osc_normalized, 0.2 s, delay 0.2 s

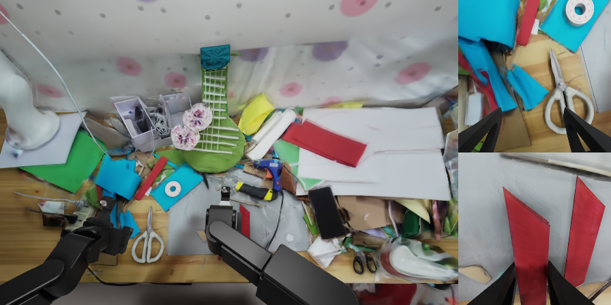R 509 -84 23, -1 -6 -100, -6 -100 6, 32. L 498 218 100, 40 -9 -91, -24 -97 0, 69. Camera 384 -88 836, 43 -1 -90, 0 -100 1

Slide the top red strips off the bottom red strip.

[0.005, 0.068, -0.007, 0.000, 0.000, 0.000, 0.47, 0.000, 0.000, 0.000, 0.000, 0.000, 0.000, -0.40]
